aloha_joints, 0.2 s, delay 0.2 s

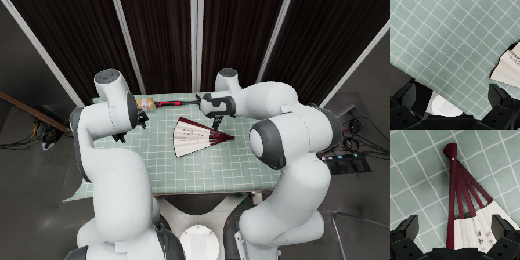R joints 4 16 12 -126 0 137 83, 514 -101 109, -9 3 -100, -92 38 9, 85. L joints 29 -42 -24 -152 -17 111 -69, 341 262 304, 1 0 -100, 67 -75 0, 85. Camera -114 20 1116, 50 0 -86, 0 -100 0
[0.511, -0.737, -0.422, -2.648, -0.301, 1.944, -1.209, 1.00, 0.068, 0.278, 0.201, -2.200, -0.008, 2.395, 1.447, 1.00]

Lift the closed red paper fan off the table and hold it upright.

[0.537, -0.766, -0.444, -2.651, -0.330, 1.918, -1.342, 1.00, 0.088, 0.340, 0.188, -2.170, -0.042, 2.419, 1.518, 1.00]
